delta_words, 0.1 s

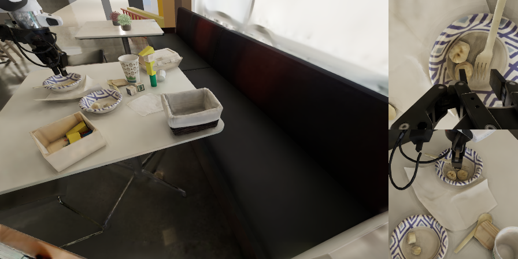R -565 308 661, -1 100 1, -97 -1 25, 36. Camera 381, 2 69 73, 100 -3 0

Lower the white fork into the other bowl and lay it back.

R left 28 up 8 near 51 tipnear 1 cw 2 tipright 1 open 1
